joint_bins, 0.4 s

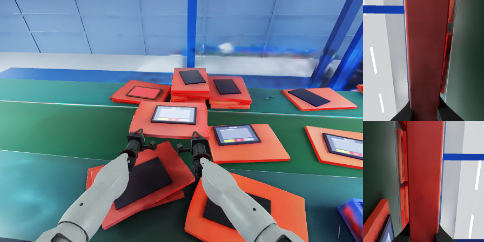R joints -32 -5 39 55 63 -22 -12, 836 -9 130, 99 10 2, -2 1 100, 15. L joints 33 26 -36 -54 -50 1 -16, 859 273 130, 99 -16 1, 1 0 -100, 15. Torso joints -240. Base. Camera 154 57 750, 79 1 -62, 0 -100 -1

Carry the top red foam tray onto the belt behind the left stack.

128 128 128 128 128 128 128 0 128 128 128 128 128 128 128 0 128 143 132 129
